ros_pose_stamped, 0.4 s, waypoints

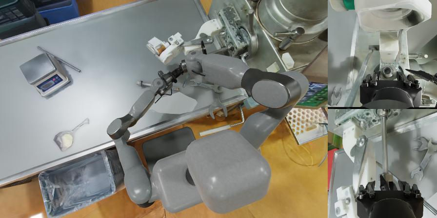R 570 -268 301, 48 -31 -82, -86 0 -51, 66. L 594 -281 263, 38 -93 0, 0 0 100, 46. Camera 115 85 1212, 24 -8 -97, -33 -94 0
right_pose: {position: {x: 0.5703, y: -0.2675, z: 0.3008}, orientation: {x: -0.646, y: 0.702, z: -0.291, w: 0.075}}
right_gripper: {position: 0.0658}
left_pose: {position: {x: 0.5940, y: -0.2808, z: 0.2631}, orientation: {x: 0.692, y: 0.134, z: 0.136, w: 0.696}}
left_gripper: {position: 0.0458}

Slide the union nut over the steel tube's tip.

right_pose: {position: {x: 0.5886, y: -0.2806, z: 0.2609}, orientation: {x: -0.644, y: 0.704, z: -0.290, w: 0.074}}
right_gripper: {position: 0.0660}
left_pose: {position: {x: 0.5939, y: -0.2811, z: 0.2626}, orientation: {x: 0.693, y: 0.134, z: 0.136, w: 0.695}}
left_gripper: {position: 0.0000}
